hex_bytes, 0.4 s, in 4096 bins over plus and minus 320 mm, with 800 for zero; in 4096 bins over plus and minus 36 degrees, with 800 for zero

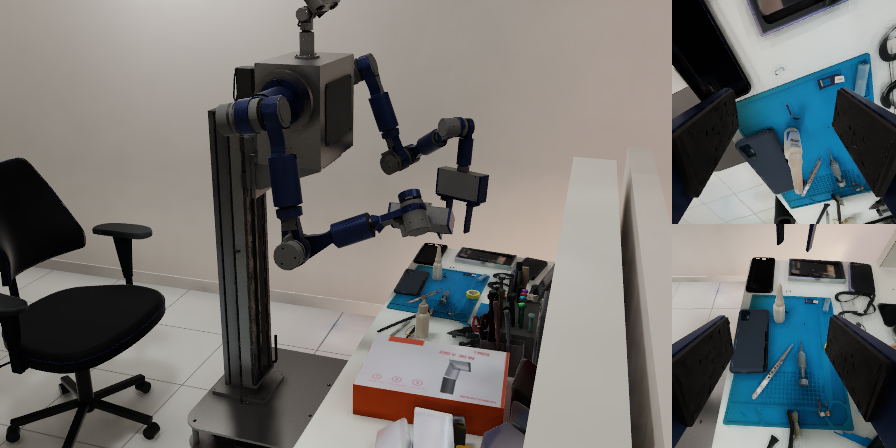R 245 656 1731, 26 58 78, 95 0 -32, 59. L 371 738 2002, -5 100 -7, 73 -1 -69, 59. Base. Camera 876, 0 34 94, 100 0 0

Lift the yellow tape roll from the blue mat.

80080080080080080052B80080080080080080052E84F7A2800
